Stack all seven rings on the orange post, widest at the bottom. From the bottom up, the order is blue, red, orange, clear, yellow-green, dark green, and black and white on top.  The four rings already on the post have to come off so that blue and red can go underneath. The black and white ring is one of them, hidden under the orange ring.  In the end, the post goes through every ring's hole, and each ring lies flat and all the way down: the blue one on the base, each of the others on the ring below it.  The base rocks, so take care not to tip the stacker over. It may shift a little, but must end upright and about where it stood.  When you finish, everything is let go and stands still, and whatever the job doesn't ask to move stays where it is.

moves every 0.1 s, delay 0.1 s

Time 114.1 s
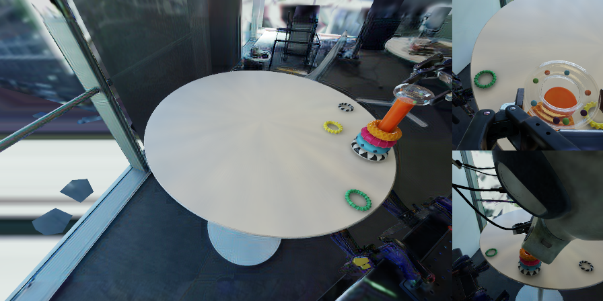C546 R621562360419557486483500599082e647453276

hold
hold
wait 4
R500501501
R501502504
R501508504
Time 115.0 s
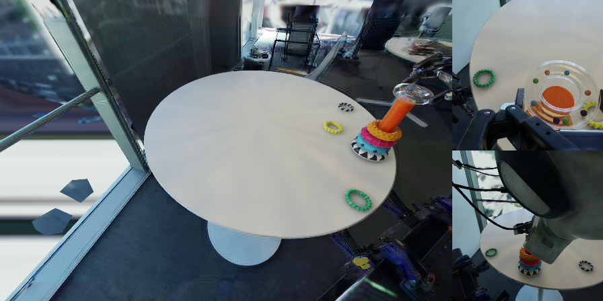C546 R621562360419558486483500599082e647453277

R500513503
R500524502
R500532501
R500544501
R499553500
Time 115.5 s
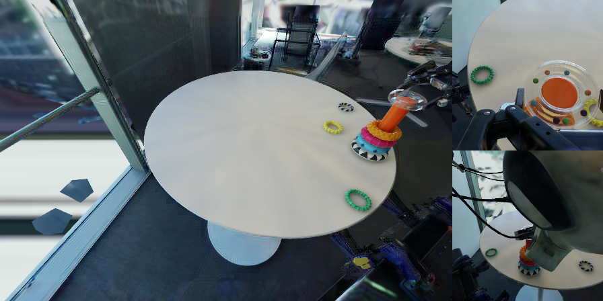C546 R622572361419557486483500598082e646456284

R499550499
R498544498
R498532498
R498522499
R499512500
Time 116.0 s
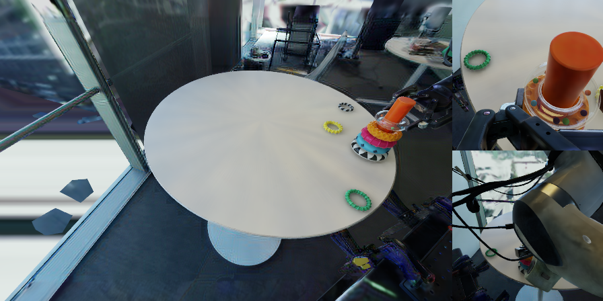C546 R621585360419557485482501598082e645460292

R499506501
R499502502
R499501502
R499501501
R499501501
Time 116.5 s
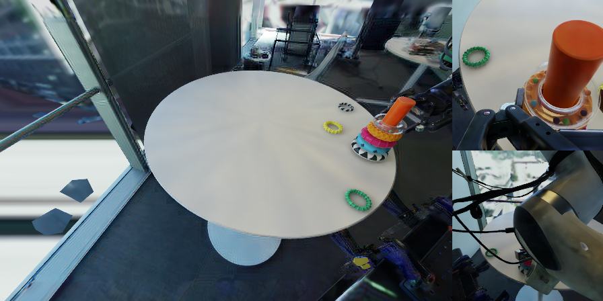C546 R621586360419557485482500598082e645461293

hold
hold
hold
hold
hold
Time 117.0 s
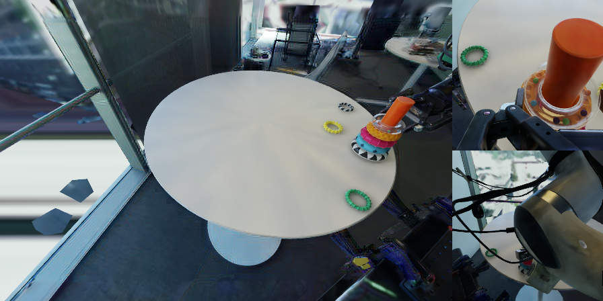C546 R621587360419557486482500598082e645461293

R507497500500501500514
R513494501500501500507
R523491505500499500507
R530488509500497500500
R533492522499491500500
